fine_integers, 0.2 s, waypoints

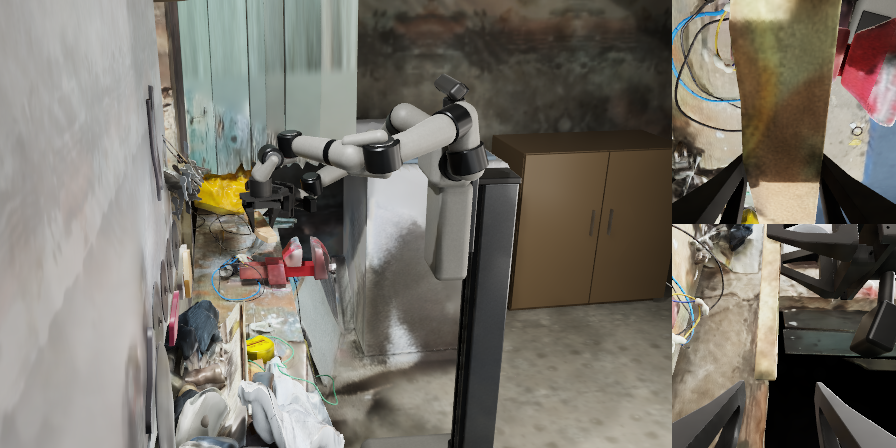R 493 -63 190, 61 80 2, -2 -1 100, 44. L 508 90 186, 0 0 -100, -98 -21 0, 44. Camera 500 1795 814, -10 -93 -34, -99 11 0
49298,-6285,19031,6040,18294,18525,4373,50816,8999,18604,-24451,19714,-91,4366

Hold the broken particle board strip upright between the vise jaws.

49107,-6301,18225,6218,18415,18498,4504,50661,9047,18431,-24453,19714,-140,0
